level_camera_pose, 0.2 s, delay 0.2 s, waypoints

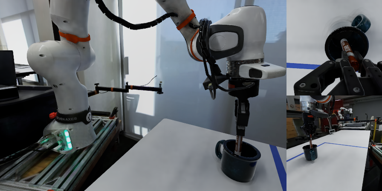R 305 243 418, 10 99 -7, 48 1 88, 18. Camera 399, 0 30 96, 100 0 0
R576561354510599493548501588018

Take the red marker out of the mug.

R561548367508600494560500580000
